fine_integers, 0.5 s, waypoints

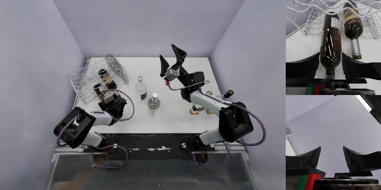R 394 -83 404, 51 70 50, -6 -55 83, 84. L 292 289 44, 76 57 -31, 60 -80 0, 75. Camera -112 44 853, 50 -1 -87, -1 -100 0
39376,-8256,40369,6353,12957,24474,8400,29176,28895,4438,-21656,-7186,-15729,7470

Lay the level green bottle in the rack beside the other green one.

39374,-8259,40349,6342,12947,24479,8400,34115,31010,4788,-22484,-6330,-16480,3333
